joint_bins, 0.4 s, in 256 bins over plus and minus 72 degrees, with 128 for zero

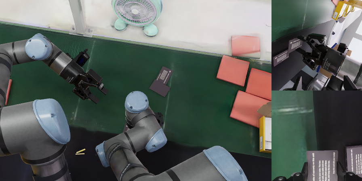R joints -53 -116 -119 -36 91 130, 485 -18 71, -2 0 -100, -100 7 2, 51. L joints -67 -128 -81 -121 52 46, 548 125 226, -39 -84 -38, 24 -49 84, 71. Camera 89 -87 1393, 40 7 -91, 17 -98 0

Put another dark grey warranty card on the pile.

137 132 121 132 128 133 119 128 128 128 128 128 128 206
